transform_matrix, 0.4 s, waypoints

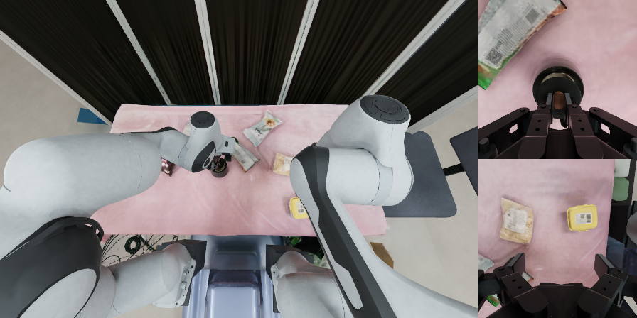R 322 -240 301, -2 -1 -100, -100 -2 2, 85. L 426 98 107, 0 0 -100, -100 5 0, 12. Camera 142 -28 851, 37 3 -93, 6 -100 -1
right matrix: 0.022 -0.999 -0.022 0.322 -1.000 -0.022 -0.006 -0.240 0.006 0.023 -1.000 0.301; gripper: 0.085
left matrix: -0.049 -0.999 -0.002 0.426 -0.999 0.049 0.004 0.098 -0.004 0.002 -1.000 0.107; gripper: 0.012

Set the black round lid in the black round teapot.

left matrix: -0.048 -0.999 -0.003 0.426 -0.999 0.048 0.002 0.099 -0.002 0.003 -1.000 0.092; gripper: 0.000
